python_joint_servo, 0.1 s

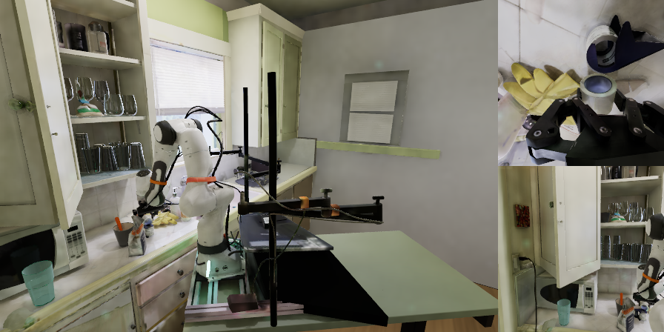R joints -47 19 -1 -135 -44 173 57, 406 -410 59, 14 -33 -93, 89 46 -3, 59. Camera -94 1001 715, -7 -97 -23, -100 8 0
arm.servo_j([-0.822, 0.338, -0.023, -2.353, -0.774, 3.017, 1.003])
arm.gripper.move(0.059)

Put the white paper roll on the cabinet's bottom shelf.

arm.servo_j([-0.895, 0.235, 0.065, -2.411, -0.666, 2.949, 0.883])
arm.gripper.move(0.020)
